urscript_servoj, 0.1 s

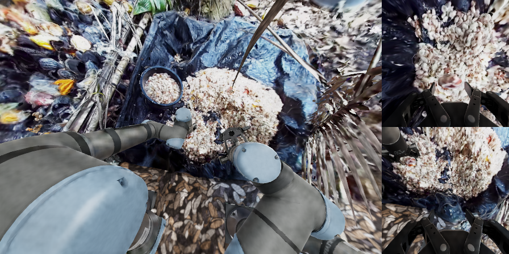R joints -38 -59 -135 -76 75 27, 319 -199 278, 20 -17 -97, 40 -89 23, 84. L joints -101 -117 -122 -31 90 -55, 458 58 45, -1 0 -100, 70 -72 -1, 79. Camera 228 -40 803, 36 11 -93, 13 -99 -7
servoj([-0.6603, -1.0305, -2.3643, -1.3250, 1.3093, 0.4739]) # right
rq_move(11) # right
servoj([-1.7545, -2.0387, -2.1321, -0.5496, 1.5664, -0.9618]) # left
rq_move(24) # left

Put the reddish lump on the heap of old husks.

rq_move(10) # right
servoj([-1.7545, -2.0483, -2.1338, -0.5368, 1.5666, -0.9620]) # left
rq_move(23) # left
